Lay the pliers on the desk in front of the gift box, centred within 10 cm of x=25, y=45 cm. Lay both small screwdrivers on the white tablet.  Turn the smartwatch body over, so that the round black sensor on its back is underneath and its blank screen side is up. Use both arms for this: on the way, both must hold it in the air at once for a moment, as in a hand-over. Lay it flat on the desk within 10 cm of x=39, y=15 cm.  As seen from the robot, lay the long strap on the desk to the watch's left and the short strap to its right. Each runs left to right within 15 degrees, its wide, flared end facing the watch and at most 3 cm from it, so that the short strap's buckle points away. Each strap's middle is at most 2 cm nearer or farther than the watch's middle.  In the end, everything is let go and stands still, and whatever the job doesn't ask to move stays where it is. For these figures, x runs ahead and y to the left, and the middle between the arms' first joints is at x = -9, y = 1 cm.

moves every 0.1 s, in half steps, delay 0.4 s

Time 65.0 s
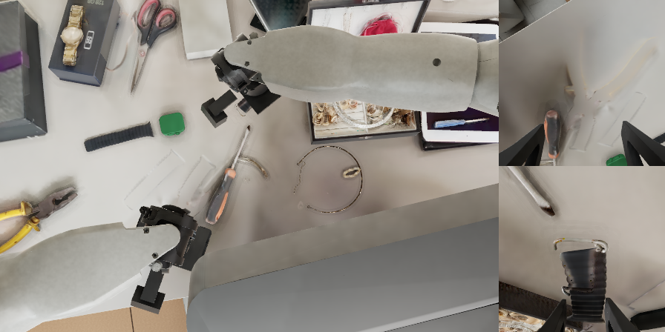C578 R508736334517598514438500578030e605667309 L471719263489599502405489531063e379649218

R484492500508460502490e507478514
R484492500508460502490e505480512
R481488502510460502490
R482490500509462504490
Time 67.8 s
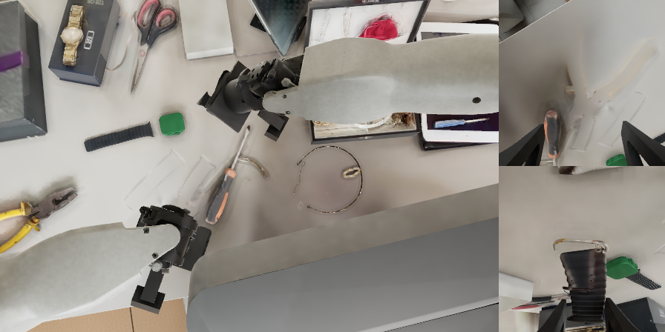C578 R486734325452587512457489411030e617658311 L471719263489599502405489531063e379649218

R491516496504462491490
R486508505506462491490
R482506514508466492490e457482523
R479508511508470492490e457490516
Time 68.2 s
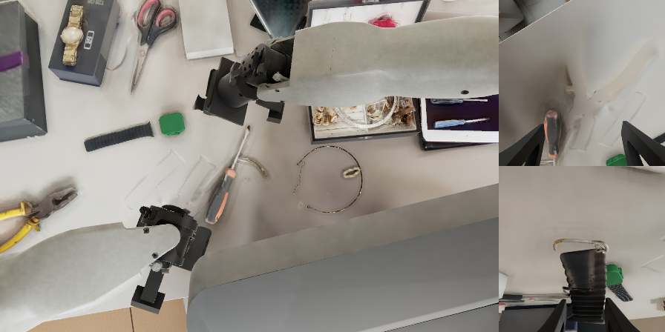C578 R483735325453588502483493402030e612654315 L471719263489599502405489531063e379649218

R483524502505486495490
R490540491
R491530494
R495522495
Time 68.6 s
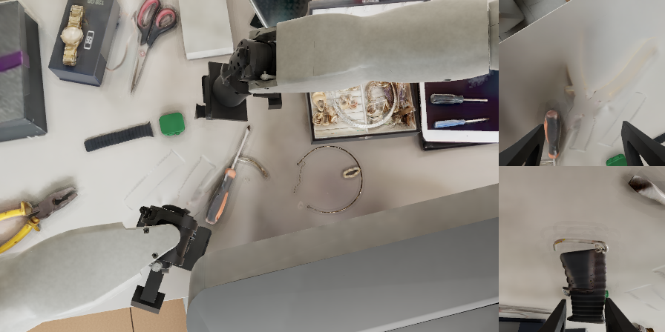C578 R481738327460591494511498401030e605649320 L471719263489599502405489531063e379649218

R497508497500500500520
R498502500500500500520
R499500498500500500519
hold
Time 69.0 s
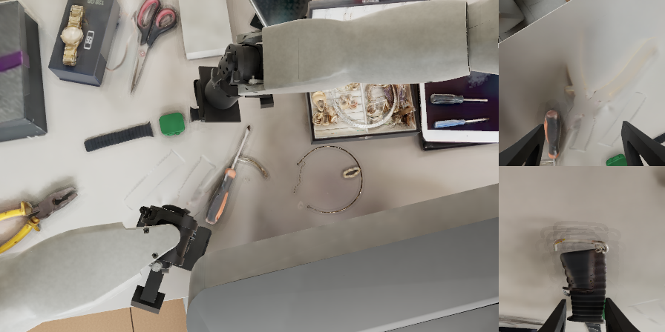C578 R480744325462592493513498401030e600651321 L471719263489599502405489531063e379649218

hold
hold
hold
R502484499
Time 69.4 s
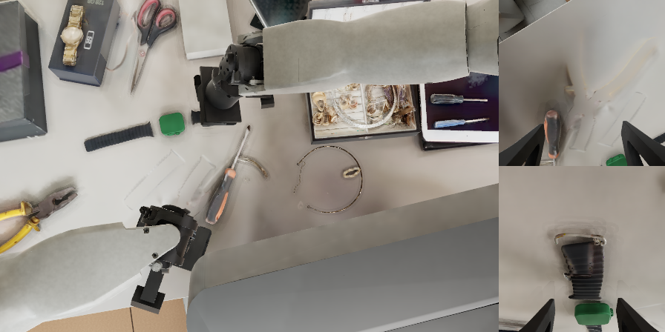C578 R481744326462592493513498401048e601651321 L471719263489599502405489531063e379649218

R506470499
R514444501
R519420515
R516424520
R510440517
R507472504
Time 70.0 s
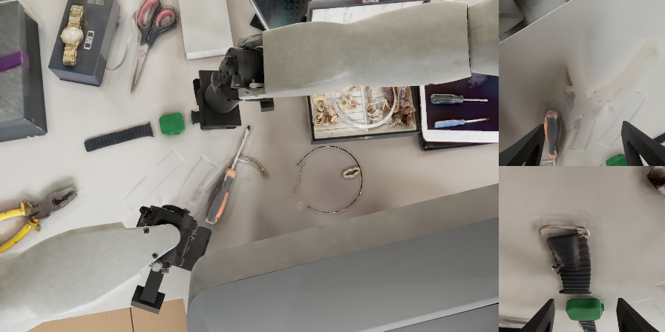C578 R481741323462592492514497401048e602649321 L471719263489599502405489531063e379649218

R506492499
R503500497
hold
hold
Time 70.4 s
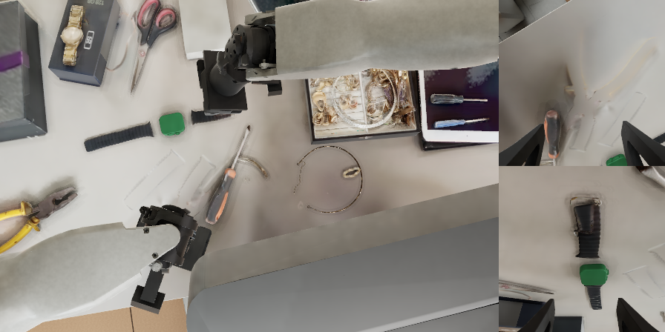C578 R483729327461592494512499401048e606644322 L471719263489599502405489531063e379649218

hold
hold
hold
hold
